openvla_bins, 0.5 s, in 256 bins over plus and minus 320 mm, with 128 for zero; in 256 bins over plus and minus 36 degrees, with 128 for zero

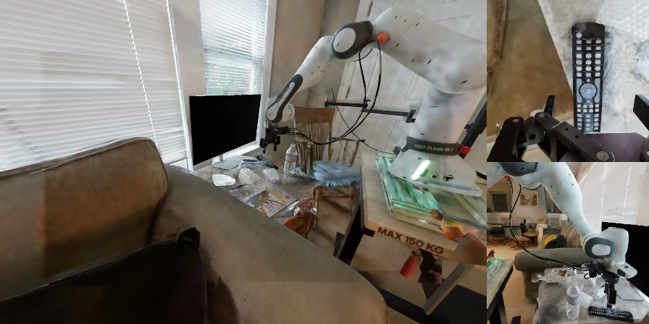R 177 -67 1095, 0 91 42, -88 21 -43, 89. Camera 485, 2 -91 -41

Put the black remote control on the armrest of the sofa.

128 128 128 128 128 128 255
